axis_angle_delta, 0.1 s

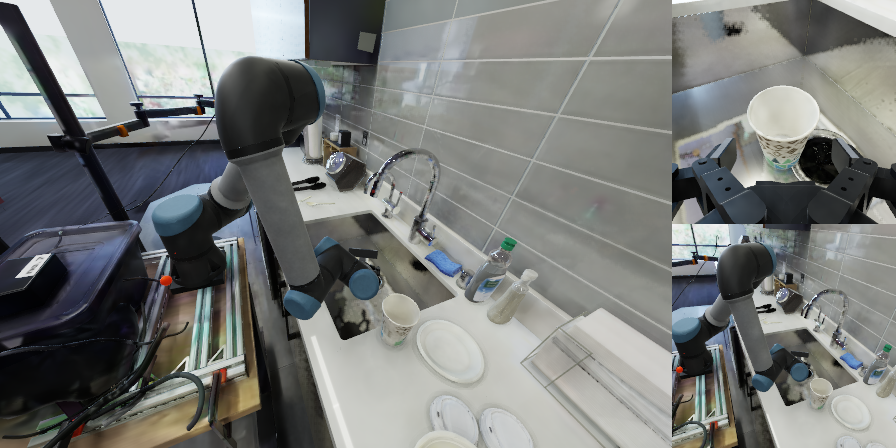R 520 -73 -39, 35 74 -58, 91 -42 0, 85. Camera 201 -607 565, 31 77 -56, 94 -34 5

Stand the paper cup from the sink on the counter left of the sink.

position: 0.2 0.5 -0.7; rotation: -0.61 0.44 0.66 0.1; gripper: 8.5
